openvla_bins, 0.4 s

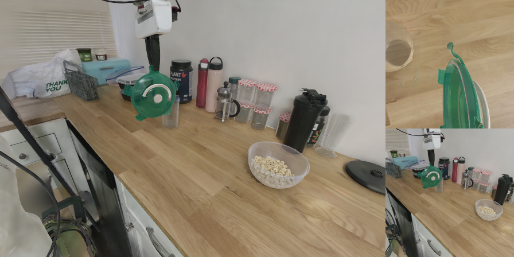R -120 -192 563, 2 93 36, 53 29 -79, 9. Camera 394, 3 -87 -49

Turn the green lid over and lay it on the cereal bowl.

162 133 112 129 117 121 0
